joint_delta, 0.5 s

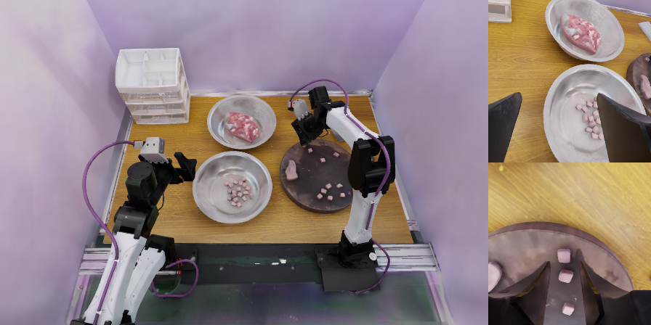R joints 11 116 94 -45 -10 -29, 441 -204 83, 33 25 -91, 66 -75 3, 33. L joints -11 30 36 -19 4 -17, 251 236 247, 94 -25 -25, -17 -94 30, 86. Camera -169 45 965, 50 -1 -87, -1 -100 0

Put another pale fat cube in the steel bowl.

R492532478533480488499
